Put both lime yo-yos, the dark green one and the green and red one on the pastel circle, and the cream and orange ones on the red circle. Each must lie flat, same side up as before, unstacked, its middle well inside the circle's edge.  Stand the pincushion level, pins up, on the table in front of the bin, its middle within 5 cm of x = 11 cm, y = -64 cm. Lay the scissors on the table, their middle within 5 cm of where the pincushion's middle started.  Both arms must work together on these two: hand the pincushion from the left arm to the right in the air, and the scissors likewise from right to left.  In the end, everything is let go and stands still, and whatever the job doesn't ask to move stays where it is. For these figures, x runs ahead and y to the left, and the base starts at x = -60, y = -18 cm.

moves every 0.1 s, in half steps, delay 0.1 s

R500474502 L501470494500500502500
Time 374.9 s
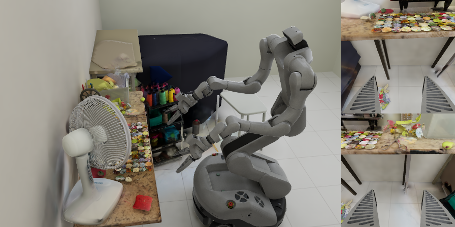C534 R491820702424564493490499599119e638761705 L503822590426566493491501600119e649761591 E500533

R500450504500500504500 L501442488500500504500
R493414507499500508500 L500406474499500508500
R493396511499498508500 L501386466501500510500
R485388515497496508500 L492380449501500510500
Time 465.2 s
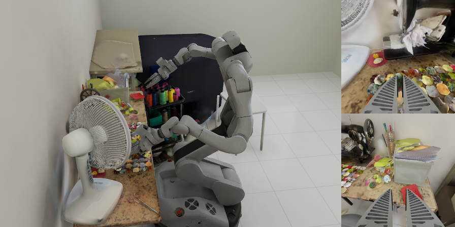C534 R457776742421557478472500596035e605737751 L432793590420559509511500599012e574746543 E500533

L499492629498530502500e462510518
L502494637500530500500
L500490633500530502500
L499490629500530502500
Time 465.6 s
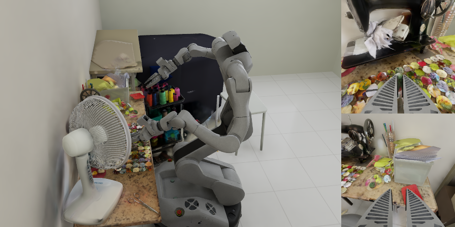C534 R457776742421557478472500596035e605737751 L433793618423559526533501595012e566746546 E500533

L497492626500530500500
L495492626500530500500
L495490628500530502500
L495490628500530502500
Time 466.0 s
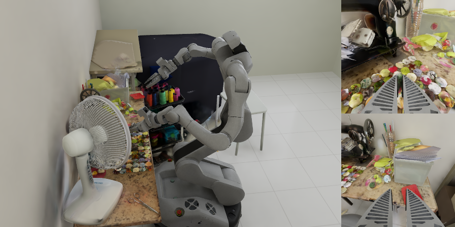C534 R457776742421557478472500596035e605737751 L435793645431559542552501585012e553746550 E500533

L495488630500530502500
L491486628500528502500e428492551
L493486630502528502500e428488557
L498490637502530500500
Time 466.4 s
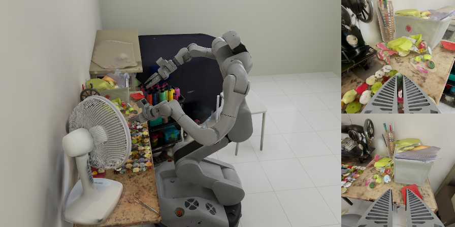C534 R457776742421557478472500596035e605737751 L436793671441559556569501572012e539743559 E500533

L494490620502526502500
L489490607500522504500
L490506575500514502500
L489512547502508500500
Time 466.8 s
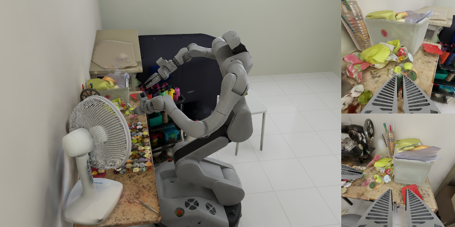C534 R457776742421557478472500596035e605737751 L436794692450559564580501561012e528740568 E500533

L492530523
L493540511
L495540506
L500536504
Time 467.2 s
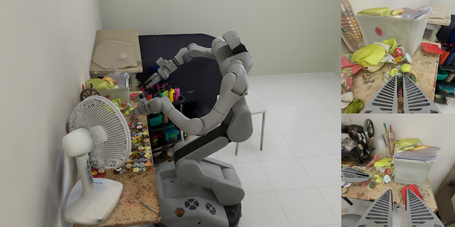C534 R457776742421557478472500596035e605737751 L434800695451558565580501560012e526739572 E500533

L504522502
L504510500
L502504500500500500515
L502504500500500500515
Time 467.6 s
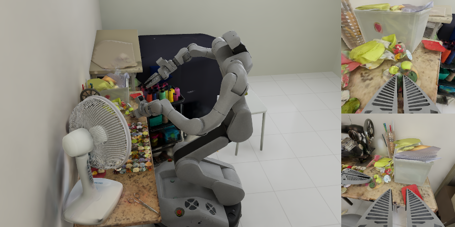C534 R457776742421557478472500596035e605737751 L434802696451558565580501560016e526740573 E500533

L502504500498500500511
hold
hold
hold
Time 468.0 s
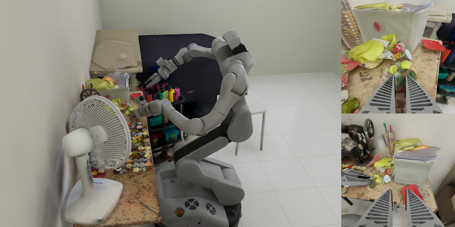C534 R457776742421557478472500596035e605737751 L434803696451558565580501560026e526740573 E500533

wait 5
L502476498
L502452496
L505444492
L507452491
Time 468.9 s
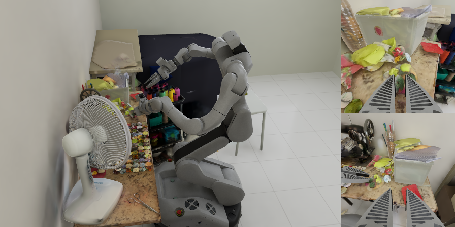C534 R457776742421557478472500596035e605737751 L435796695451559565580502560026e527739571 E500533

L521452470
L535446453
L542458446
L544466448
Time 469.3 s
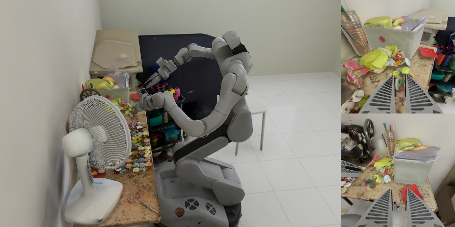C534 R457776742421557478472500596035e605737751 L439785688451558565580502560026e529739565 E500533

L534478459
L525488472
L516496486
L509500495
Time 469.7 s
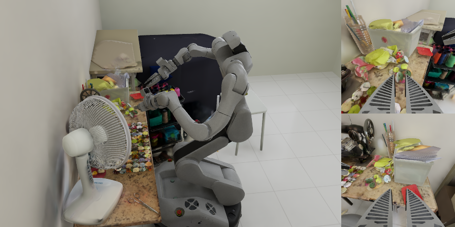C534 R457776742421557478472500596035e605737751 L444781682451558564580502560026e533739559 E500533

L504502498
hold
hold
hold
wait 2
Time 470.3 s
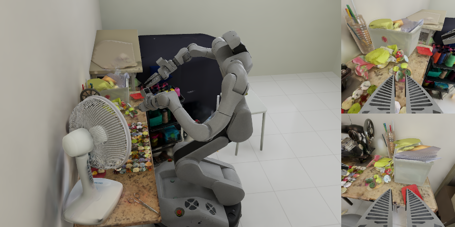C534 R457776742421557478472500596035e605737751 L444782682451559565580501560026e533739559 E500533

hold
hold
hold
hold
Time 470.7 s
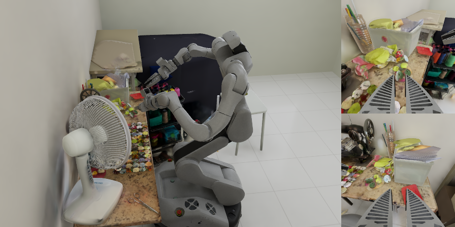C534 R457776742421557478472500596035e605737751 L444782682451559565580501560026e533739559 E500533

hold
hold
hold
hold
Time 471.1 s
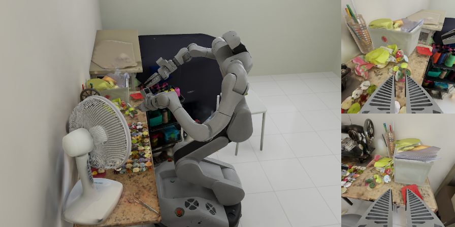C534 R457776742421557478472500596035e605737751 L444782682451559565580501560026e533739559 E500533

hold
hold
hold
hold
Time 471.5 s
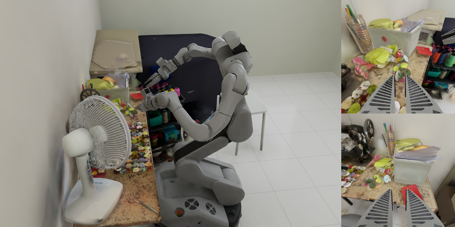C534 R457776742421557478472500596035e605737751 L444782682451559565580501560026e533739559 E500533

done
